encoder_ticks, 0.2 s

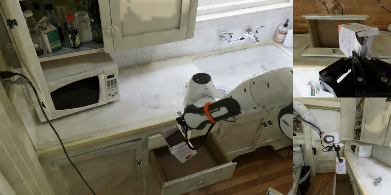R joints -16 5 -3 -134 -5 149 17, 520 -191 134, 13 -11 -99, 54 84 -2, 4. Camera 158 572 1075, 46 -58 -68, -78 -62 0
1861,2107,2014,524,1986,3743,2241,4

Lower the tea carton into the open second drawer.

1863,2176,2008,544,1966,3812,2260,0
